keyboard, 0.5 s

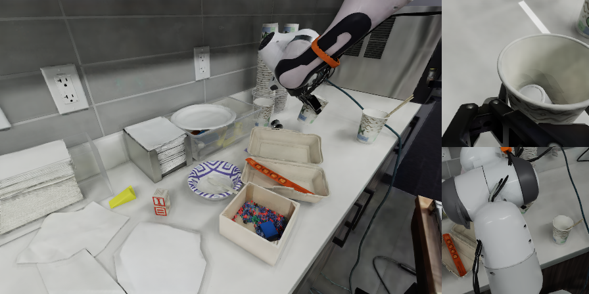R 368 329 803, 66 73 18, 24 2 -97, 78. Camera 430, 0 54 84, 100 0 0

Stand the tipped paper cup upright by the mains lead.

> d30 f1 w57 i4 q11 l7 x1
